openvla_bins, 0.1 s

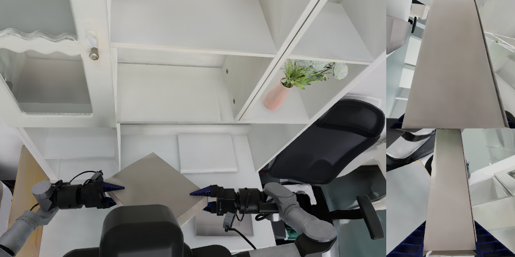R -1 255 960, -100 6 0, -5 -81 -58, 56. L -256 239 999, 99 -10 5, -5 -81 -58, 56. Camera 1257, 21 -49 -84

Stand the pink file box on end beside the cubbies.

128 128 128 128 128 128 236 128 128 128 128 128 128 37
